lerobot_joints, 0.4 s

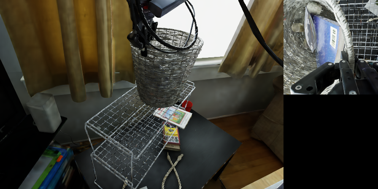R joints 23 -2 6 -113 -12 110 -1, 497 226 641, 8 -17 -98, -54 82 -19, 11. Camera 8 435 858, 74 -31 -60, -35 -93 5
{"j1.pos": 22.9, "j2.pos": -2.5, "j3.pos": 6.0, "j4.pos": -113.2, "j5.pos": -11.6, "j6.pos": 110.4, "j7.pos": -0.6, "grip.pos": 12}

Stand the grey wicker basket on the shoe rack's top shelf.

{"j1.pos": 22.9, "j2.pos": -2.2, "j3.pos": 6.6, "j4.pos": -113.6, "j5.pos": -11.3, "j6.pos": 111.5, "j7.pos": -0.8, "grip.pos": 0}
